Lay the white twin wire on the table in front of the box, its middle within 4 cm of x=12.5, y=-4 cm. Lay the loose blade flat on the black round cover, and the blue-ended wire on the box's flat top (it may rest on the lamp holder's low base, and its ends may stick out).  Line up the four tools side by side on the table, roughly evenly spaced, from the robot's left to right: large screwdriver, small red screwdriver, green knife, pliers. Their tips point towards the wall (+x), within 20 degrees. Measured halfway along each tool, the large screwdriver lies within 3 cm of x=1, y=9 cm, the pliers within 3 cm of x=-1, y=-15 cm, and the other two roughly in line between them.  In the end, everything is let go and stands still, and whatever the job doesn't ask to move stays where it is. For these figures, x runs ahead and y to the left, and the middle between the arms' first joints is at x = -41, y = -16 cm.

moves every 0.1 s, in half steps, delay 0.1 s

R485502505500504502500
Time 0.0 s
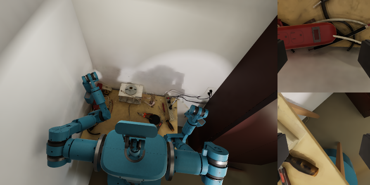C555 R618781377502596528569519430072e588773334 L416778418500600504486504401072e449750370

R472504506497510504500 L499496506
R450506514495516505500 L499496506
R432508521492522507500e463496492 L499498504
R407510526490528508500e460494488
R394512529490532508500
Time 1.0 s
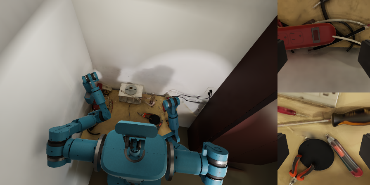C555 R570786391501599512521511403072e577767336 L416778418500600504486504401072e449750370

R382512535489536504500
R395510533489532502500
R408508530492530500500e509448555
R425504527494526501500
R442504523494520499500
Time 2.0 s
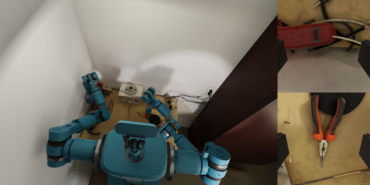C555 R535789401501600499484499401072e577750352 L416778418500600504486504401072e449750370

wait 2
R498512502502504500500
R491522502
R485538501500506500500e514502501
R481550502500508500500e514502501
R483564505500508498500
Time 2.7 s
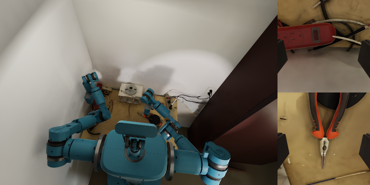C555 R532796402500600501480501402072e578751352 L416778418500600504486504401072e449750370

R477570501500510500500
R484564499500508500500
R492558498e512504500
R498542500e521496508
R507526504
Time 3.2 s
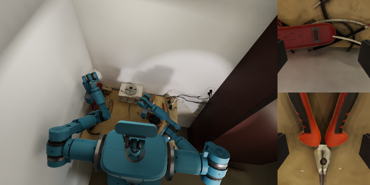C555 R528812402500600500475500403072e578754350 L416778418500600504486504401072e449750370

R502516502
R500510500
R500504500500500500460e514492511
R502502500500500500460e514490513
R505500505500500498460
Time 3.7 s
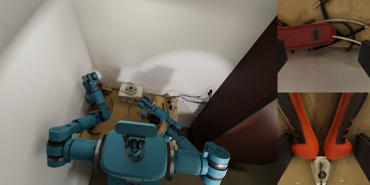C555 R528815402500600500475500403054e581753350 L416778418500600504486504401072e449750370

R500500502500502500460
R500500500500502500460
R502500500500500500460
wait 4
R500484500
R498470500
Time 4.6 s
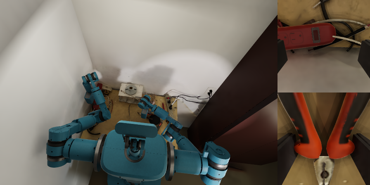C555 R528814402500600500475500403054e581752352 L416778418500600504486504401072e449750370

R496456499500510500490
R495448497500518500490e506478520
R486460489500534500490e501484513
R486478487502548500490
R479488481500558500490
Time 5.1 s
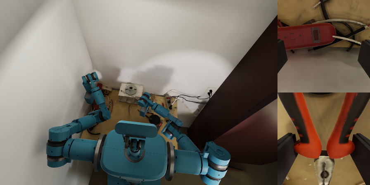C555 R526803400501600501450501413054e580749353 L416778418500600504486504401072e449750370

R478494477500564500490
R474496476500564502490
R475498474500564502490e487504493
R477498475500564500490e497494504
R480500479500564498490
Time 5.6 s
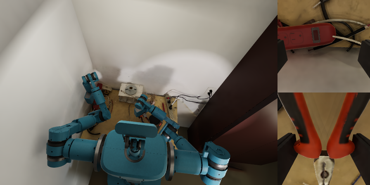C555 R520803394500600500408500460054e575752350 L416778418500600504486504401072e449750370

R479506481500558500490
R479510481500552500490
R489528485500538500490
R492546490500524500490
R495544493500514500490e512506500
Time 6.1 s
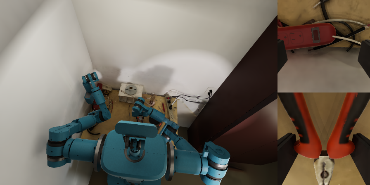C555 R516808390500600500400500502054e575752349 L416778418500600504486504401072e449750370

R500536498e518498510
R507524504
R502514500
R500506500500500500514
R500502498498500500513e506492509
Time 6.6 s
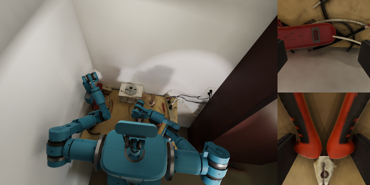C555 R516813390500600500400500504056e576753349 L416778418500600504486504401072e449750370

R500500500498500500509e508492510
R501498504
hold
hold
hold
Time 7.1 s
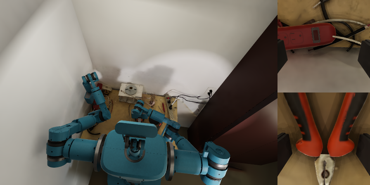C555 R516814389501600499400501504066e577752351 L416778418500600504486504401072e449750370

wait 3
R500488500
R500474500
R501454506502494502500
R502442511501490504500e518470530
R506438528505476507506e529462537
R511436545506462509506
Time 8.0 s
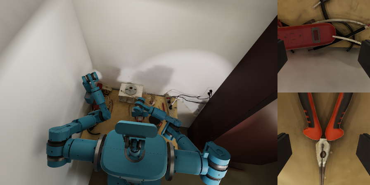C555 R517802392498600501400498493069e581746355 L416778418500600504486504401072e449750370

R513436558507452514500
R515434566511446517500
R518436569515446515500
R518438569515446515500
R518440569518444514500
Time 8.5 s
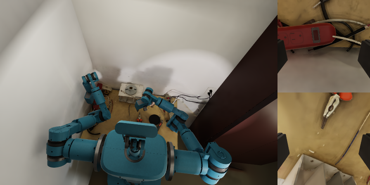C555 R519785408482598505418488444072e591736364 L416778418500600504486504401072e449750370

R518442569520446514500e523476515
R517448567520448512500e518482510
R513450564520448512500
R513456558520456510500
R512464550518464510500
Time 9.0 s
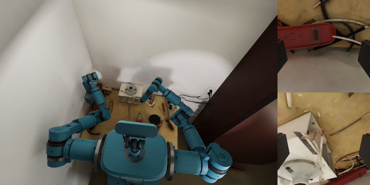C555 R523772425466593510457495410072e597729368 L416778418500600504486504401072e449750370

R509476535513474507500e502494502
R509482526509482504500e494500501
R500490510504490503500
hold
hold
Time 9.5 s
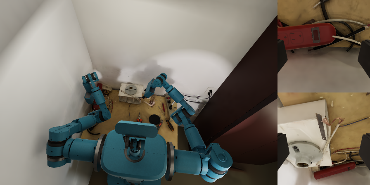C555 R525768431461591512471500404072e598728368 L416778418500600504486504401072e450750369

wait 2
R489502496502508502500 L513502495502506500500
R477504493503518505500 L526504491502514500500
R466508487505524507500 L546510485504524503500
R458508485506528511500 L561514480505530503500
R466508487504520509500 L585520473507538504500
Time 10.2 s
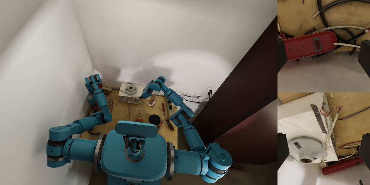C555 R518768429459588522454501411072e598733366 L424780416499600508471507405072e454754363

R474506488503514507500e483534482 L599522467509546506500e527546428
R487502493501508504500e488522487 L612524462509554508500e521550421
R495502495 L614526460510556510500
L619526459510556510500
L619526459508556512500
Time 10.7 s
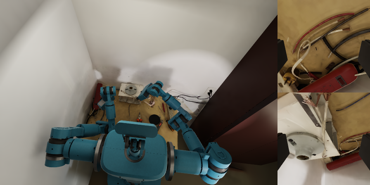C555 R514769428457587526449500414072e596738364 L454786407498598518428511431072e461763344

L617526459508554512500e492534441
L614524460509554514500e481532453
L597522465509548514500
L588520467506542511500
L573516474504534511500
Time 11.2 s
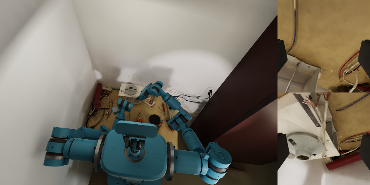C555 R514769428457587526449500414072e596738364 L482791397497596527404505471072e461769331

L559512480504528509500e493506494
L544508487505522507500
L529506490503514505500
L515504495502506502500
L504502499
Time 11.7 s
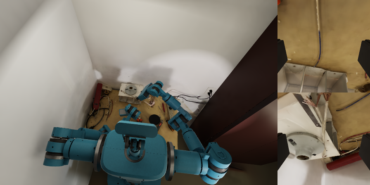C555 R514769428457587526449500414072e595738364 L492793394497595530401500488072e461770328

hold
hold
hold
R488508508500500500460 L500506510500500500460
R479514514500500500460 L498514518500500500460
R465518519500500500460 L498526530500500500460
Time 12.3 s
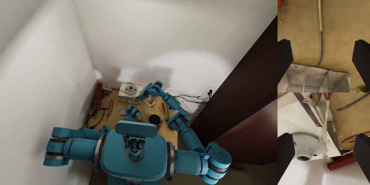C555 R512771429457587525448500414044e593738364 L492795395497595531401500488045e460770329

R458524526500500500475 L497536542500500502474
R454526527500500500490 L498544551500498502489
R454526527 L496550556500498500495
R461532522 L496550540
R466540517 L496550522
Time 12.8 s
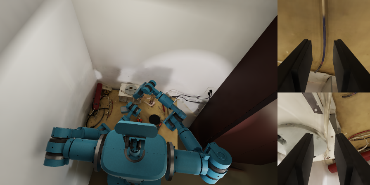C555 R502778437457586526448500415020e584735363 L492806408496595531401500488020e458771332

R480540508 L496540507e503504486
R494534501 L498528502e510502484
R500524500 L500518498
R500514500e505494503 L500510500
R500506500e507492506 L500504500
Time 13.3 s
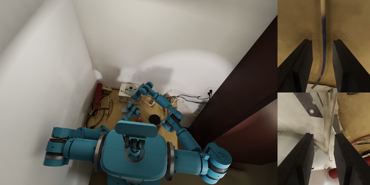C555 R498786437457587525449499414020e580735362 L492813409496595531401500488020e457772331

R504504501
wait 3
L498502500
L498504500498498500500
L498504500
L498504500
